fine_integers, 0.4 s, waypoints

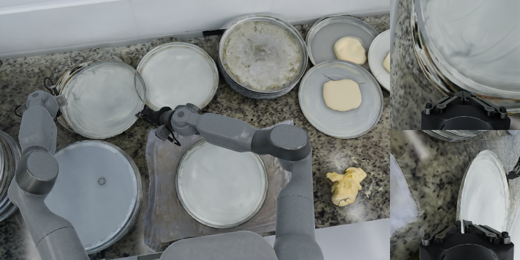R 620 147 56, 42 60 -68, 39 56 73, 8. L 730 476 14, 45 14 -88, -85 -24 -47, 0. Camera 110 -14 1284, 32 -4 -95, -13 -99 0
61977,14745,5643,8019,25605,11082,756,72997,47606,1396,-21710,16294,-4057,0

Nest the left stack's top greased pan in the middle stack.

61950,14546,6843,8048,25639,11060,0,72989,47653,1491,-21732,16309,-4023,0
